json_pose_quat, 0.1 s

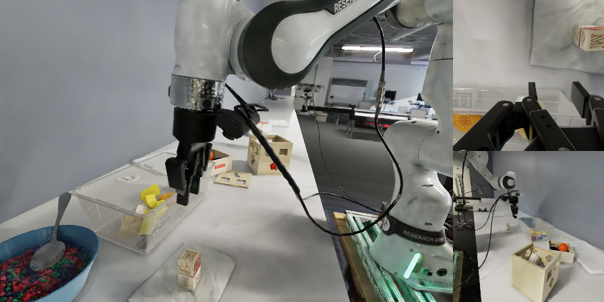R 522 259 142, 7 -1 -100, 4 100 -1, 42. Camera 365 617 354, 23 -93 -30, -96 -26 8
{"arm": {"position": [0.522, 0.259, 0.142], "rotation": [0.035, 0.022, 0.999, -0.006], "gripper": 0.042}}

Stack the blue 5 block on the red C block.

{"arm": {"position": [0.557, 0.186, 0.158], "rotation": [-0.026, 0.035, 0.999, 0.003]}}
